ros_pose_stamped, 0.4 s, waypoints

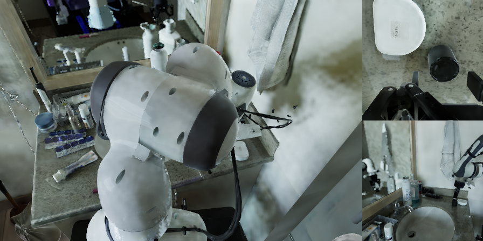R 405 -274 59, 19 2 -98, -11 99 0, 67. Camera -196 -47 853, 66 -8 -75, -11 -99 1
pose: {position: {x: 0.4051, y: -0.2741, z: 0.0592}, orientation: {x: -0.055, y: 0.994, z: 0.006, w: 0.095}}
gripper: {position: 0.0668}

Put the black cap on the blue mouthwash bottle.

pose: {position: {x: 0.4014, y: -0.2707, z: 0.0307}, orientation: {x: -0.056, y: 0.994, z: 0.005, w: 0.095}}
gripper: {position: 0.0676}
